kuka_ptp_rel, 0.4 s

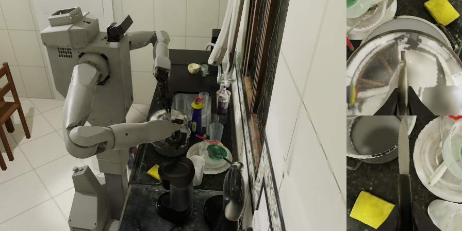R joints -69 -75 89 117 -36 -29 47, 455 -214 203, 5 53 -85, 100 -8 0, 16. L joints 67 62 -93 -139 83 45 -23, 359 47 222, 28 -51 -82, -88 -47 0, 13. Camera 646 -1518 1281, -14 81 -56, 99 16 0

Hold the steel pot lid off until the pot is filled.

R: PTP_REL {A1 -0.57, A2 2.91, A3 0.48, A4 -0.05, A5 3.22, A6 1.07, A7 3.37}
R: GRIP(0.1)
L: PTP_REL {A1 0.42, A2 11.30, A3 -2.06, A4 -3.55, A5 -8.76, A6 -2.05, A7 10.46}
L: GRIP(0.0)
